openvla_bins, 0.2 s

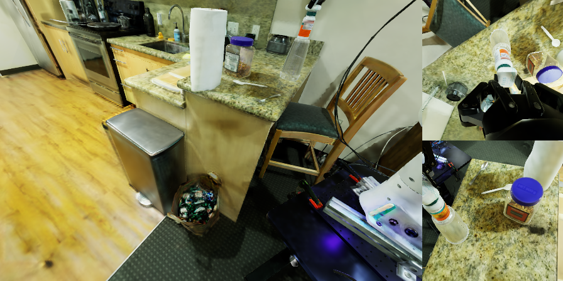R 454 -594 742, -23 49 84, -89 26 -39, 44. Camera 319, 6 -76 -65

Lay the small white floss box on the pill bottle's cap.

128 128 128 128 128 128 11
